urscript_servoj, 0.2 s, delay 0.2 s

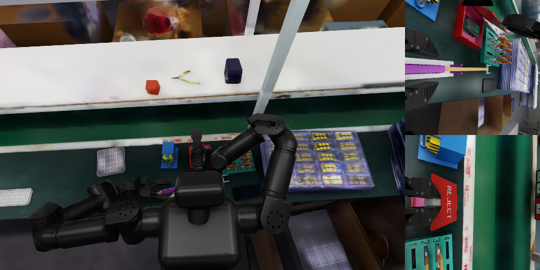R joints -111 -24 122 -138 -149 -33 -73, 382 -14 164, 51 1 -86, 2 -100 0, 14. L joints -64 98 -113 -129 35 -13 -28, 211 156 78, 13 -83 -55, -99 -16 0, 49. Camera -108 -19 1274, 47 -1 -89, -6 -100 -2
servoj([-1.9388, -0.4136, 2.1370, -2.4019, -2.6025, -0.5733, -1.2802]) # right
rq_move(221) # right
servoj([-1.1211, 1.7181, -1.9699, -2.2470, 0.6079, -0.2267, -0.4868]) # left
rq_move(139) # left

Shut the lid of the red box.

servoj([-1.8661, -0.4293, 2.1049, -2.3377, -2.8049, -0.4449, -1.1809]) # right
rq_move(229) # right
rq_move(136) # left
